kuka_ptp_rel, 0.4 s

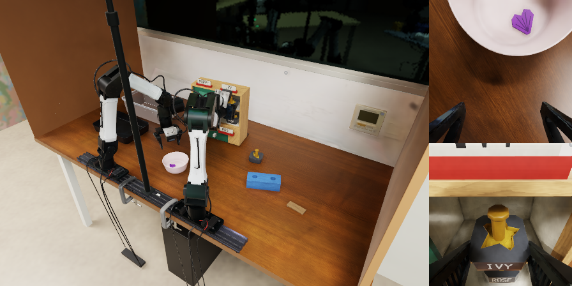R joints 26 107 58 41 19 3, 507 -67 217, 98 11 -14, 11 -99 0, 60. L joints -17 103 64 -53 14 102, 268 118 55, -13 -23 -97, -87 50 0, 81. Camera -598 -742 901, 67 47 -57, 57 -82 -1

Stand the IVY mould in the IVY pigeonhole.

R: PTP_REL {A1 -0.49, A2 0.69, A3 3.79, A4 -5.39, A5 -0.94, A6 0.66}
R: GRIP(19.5)
